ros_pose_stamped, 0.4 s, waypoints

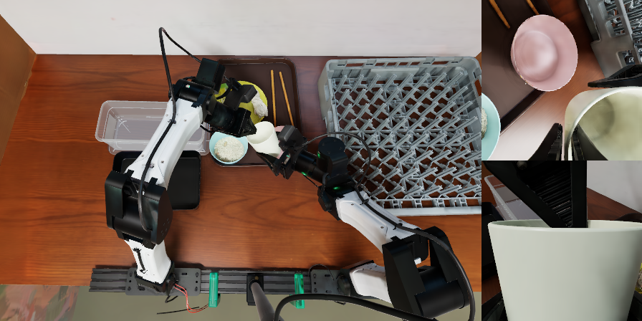R 344 -30 169, 54 80 -27, 83 -56 -1, 66. L 379 13 188, 2 -69 -72, -44 -66 61, 6. Camera 38 35 903, 34 1 -94, 1 -100 -1
right_pose: {position: {x: 0.3439, y: -0.0299, z: 0.1689}, orientation: {x: -0.706, y: -0.372, z: -0.531, w: 0.286}}
right_gripper: {position: 0.0663}
left_pose: {position: {x: 0.3792, y: 0.0132, z: 0.1876}, orientation: {x: 0.905, y: -0.206, z: 0.095, w: 0.359}}
left_gripper: {position: 0.0061}

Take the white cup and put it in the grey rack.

right_pose: {position: {x: 0.3439, y: -0.0299, z: 0.1689}, orientation: {x: -0.707, y: -0.364, z: -0.534, w: 0.288}}
right_gripper: {position: 0.0260}
left_pose: {position: {x: 0.3792, y: 0.0132, z: 0.1876}, orientation: {x: 0.906, y: -0.204, z: 0.096, w: 0.357}}
left_gripper: {position: 0.0256}
